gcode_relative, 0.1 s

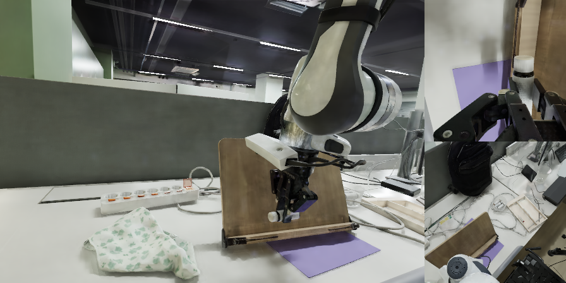R 402 -37 94, 16 -1 -99, 98 -9 16, 23. Camera 44 310 308, 91 -39 -12, -39 -92 7

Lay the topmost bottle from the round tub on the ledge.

G91 G1 X1.6 Y-0.8 Z-6.6 A0.0 B0.0 C0.0 S0.0
